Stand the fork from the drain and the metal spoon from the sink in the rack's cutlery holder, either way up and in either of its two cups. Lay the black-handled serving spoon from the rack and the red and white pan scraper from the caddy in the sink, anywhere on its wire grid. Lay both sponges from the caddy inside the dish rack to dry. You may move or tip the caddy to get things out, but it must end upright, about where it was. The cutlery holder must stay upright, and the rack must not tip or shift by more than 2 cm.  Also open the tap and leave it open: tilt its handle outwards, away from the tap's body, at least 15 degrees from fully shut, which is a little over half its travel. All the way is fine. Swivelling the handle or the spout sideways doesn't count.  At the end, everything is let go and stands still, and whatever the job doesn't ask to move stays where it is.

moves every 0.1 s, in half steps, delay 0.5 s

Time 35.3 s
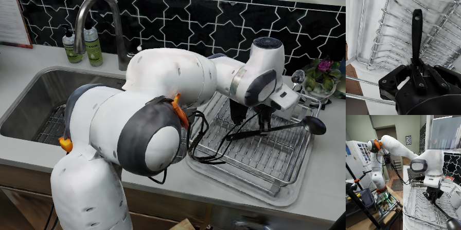C547 R575689409518598498509500600015e481590329

R394434522496494503490
R402450520496494499490
R431464514495496497490
R432470516495496497490
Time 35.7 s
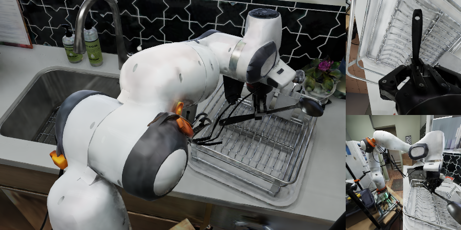C547 R563669412514599498506501600015e482586318

R426476517495498497490
R416476519495496495490
R430480516495496495490
R428486517495496495490
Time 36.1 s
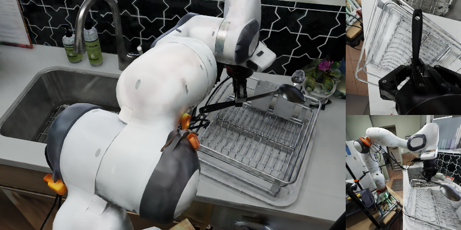C547 R548661416512599499503501600015e485584310

R424490518495498495490
R416494519495498495490
R431496514497498495490
R429502514497496495490
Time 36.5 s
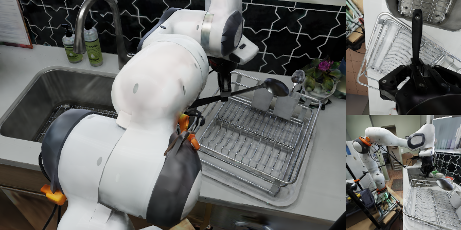C547 R537659419512599498501502600015e484584308

R426508515497496495490
R416512517497498495490
R431510514497498495490
R431516514497498495490
